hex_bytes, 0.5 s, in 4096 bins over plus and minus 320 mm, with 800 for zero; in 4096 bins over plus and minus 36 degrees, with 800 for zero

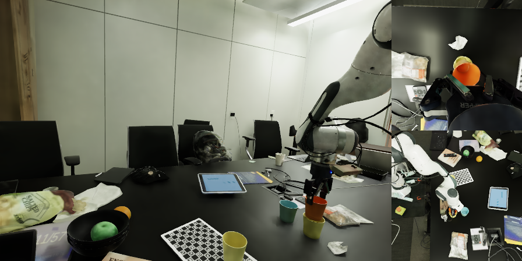R 517 364 736, -1 100 0, -90 0 -43, 78. Camera 511, 1 13 99, 100 -6 0

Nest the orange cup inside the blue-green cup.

60C82575A800800800912
